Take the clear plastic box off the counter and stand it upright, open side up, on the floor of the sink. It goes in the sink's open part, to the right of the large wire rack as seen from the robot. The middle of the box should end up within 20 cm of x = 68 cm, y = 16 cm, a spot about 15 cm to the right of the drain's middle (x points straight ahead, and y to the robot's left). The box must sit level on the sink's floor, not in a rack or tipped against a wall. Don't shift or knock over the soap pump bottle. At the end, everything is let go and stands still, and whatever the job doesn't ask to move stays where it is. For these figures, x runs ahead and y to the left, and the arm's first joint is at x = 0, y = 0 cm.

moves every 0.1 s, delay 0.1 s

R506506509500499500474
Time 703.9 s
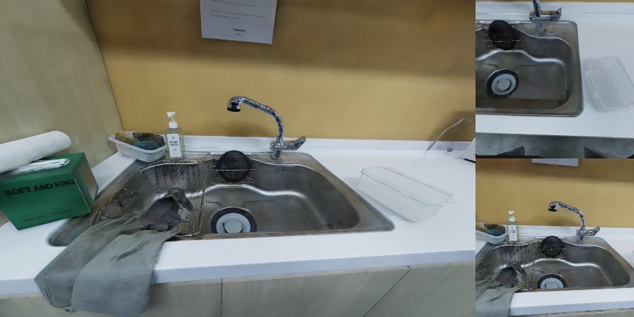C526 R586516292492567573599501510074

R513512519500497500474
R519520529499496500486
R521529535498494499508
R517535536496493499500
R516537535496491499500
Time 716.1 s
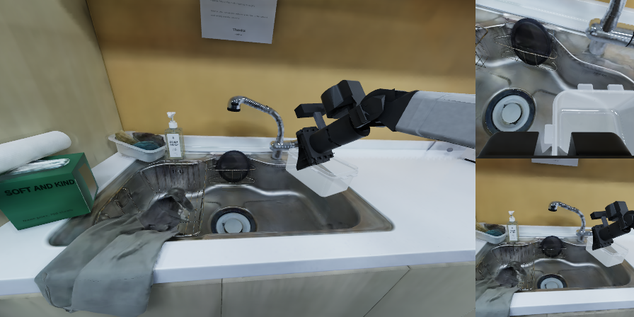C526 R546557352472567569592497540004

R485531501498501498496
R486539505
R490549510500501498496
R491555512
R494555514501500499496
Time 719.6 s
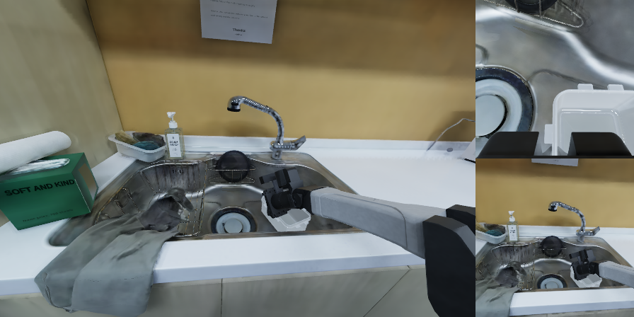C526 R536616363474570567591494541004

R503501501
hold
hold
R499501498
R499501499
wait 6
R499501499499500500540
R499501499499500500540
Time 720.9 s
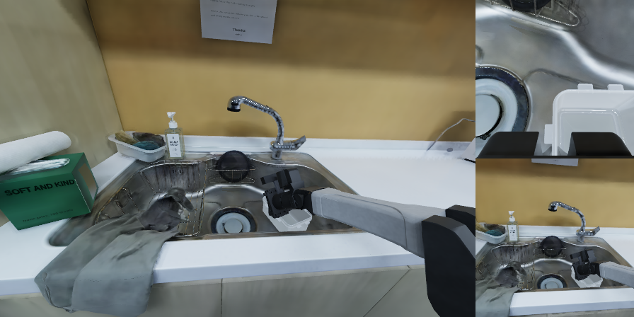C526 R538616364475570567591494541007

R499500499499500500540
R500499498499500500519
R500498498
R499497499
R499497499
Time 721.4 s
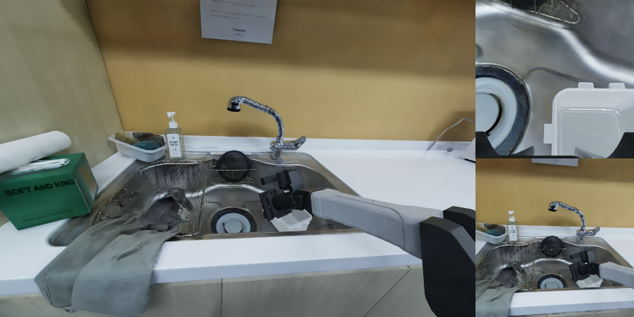C526 R538617363475570567591494541050

R501487496
R503477494
R505461489
R505438490503500501500
R504416491506500502500
R501423500509500503500
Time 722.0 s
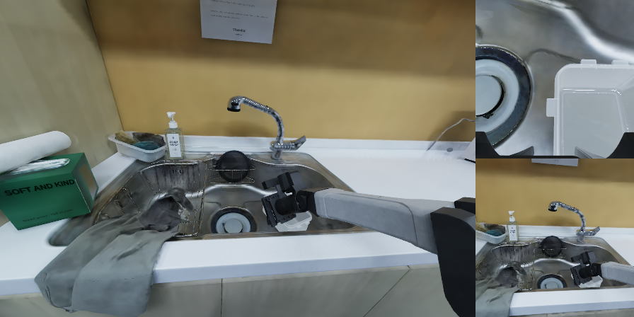C526 R541613356477575562591494541050

R503425496508500503500
R506437489505500502500
R510444480
R510448481
R510449484
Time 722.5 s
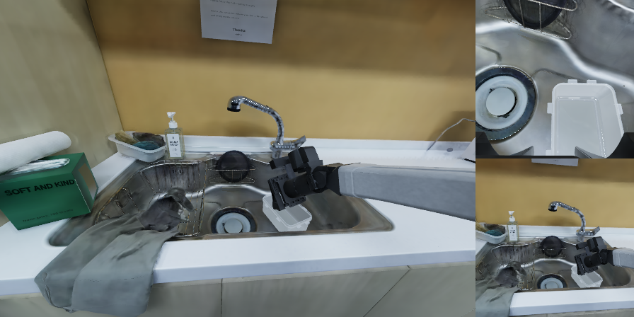C526 R542594353476572565591494541050

R507460491503500501500
R505473494
R505484496
R505490496
R504489497
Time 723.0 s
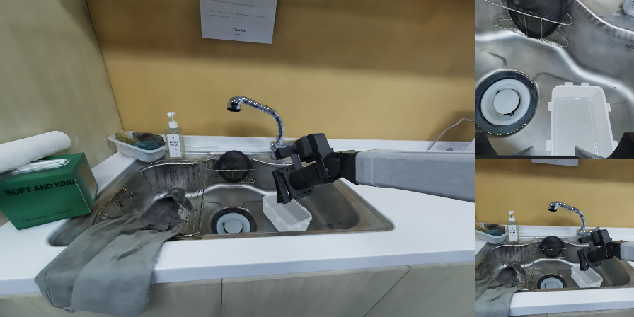C526 R543585350475571566591494541050

R503486499
R502484502503500501500
R501486502503500501500
R500494502
hold
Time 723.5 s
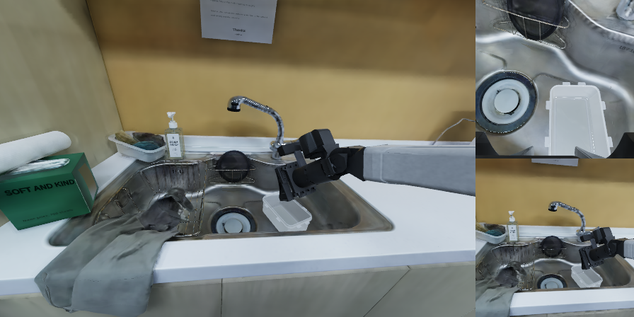C526 R544581350475570567591494540050

R499507500
R499506500
R499506501
R499504501
R499504502
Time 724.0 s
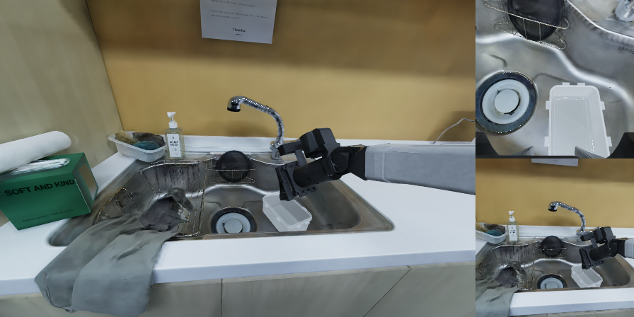C526 R544581349475570567591494540050

R499504502
R499504501
R499504501
R499504501
R499505500
R499505500
R499505500
R499505500
R499504500
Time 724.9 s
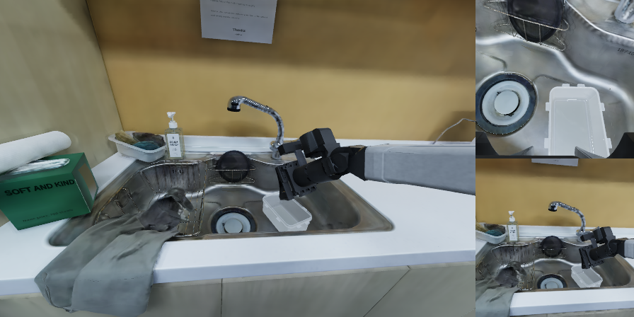C526 R544582350475570567591494540050

hold
hold
R500497500
R500496500
R500496500
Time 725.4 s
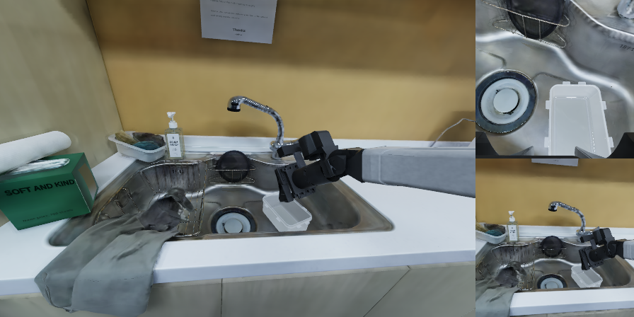C526 R544583350476570567591494540050

R500497500
R500497500
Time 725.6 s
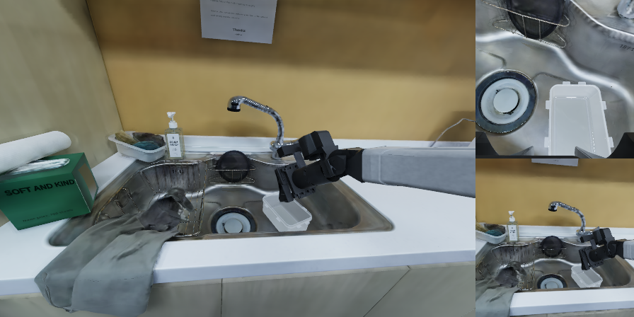C526 R544583350476570567591494540050

done
